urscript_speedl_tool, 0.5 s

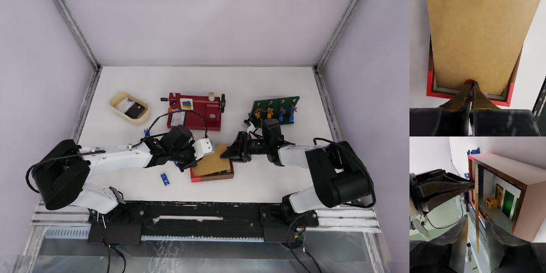R 70 784 347, -91 38 17, 39 92 4, 20. L -48 815 330, 62 77 15, 24 0 -97, 0. Camera 874, -1 88 48, 100 1 0

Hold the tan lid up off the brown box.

speedl(in_tool([0.000, 0.000, 0.000, 0.00, 0.00, 0.01]), a=5) # right
rq_move(255) # right
speedl(in_tool([0.005, -0.001, -0.007, 0.00, 0.00, 0.00]), a=5) # left
rq_move(255) # left
